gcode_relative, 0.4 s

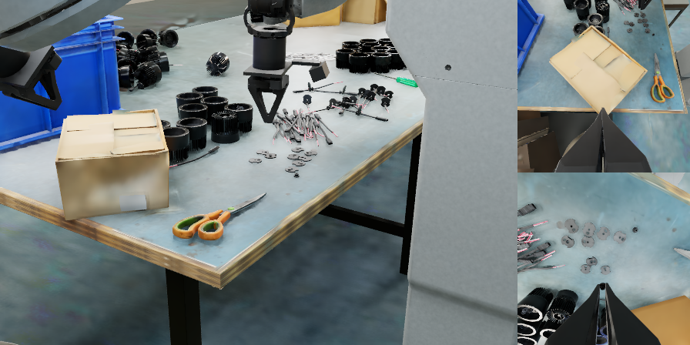R 415 -72 88, 1 1 -100, -34 94 1, 8. L 542 285 182, 2 -64 -77, -100 -4 0, 0. Camera -167 820 426, 52 -76 -39, -83 -56 0

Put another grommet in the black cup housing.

T1 G91 G1 X42.5 Y-35.2 Z-4.7 A-0.7 B0.8 C-9.0 S0.0
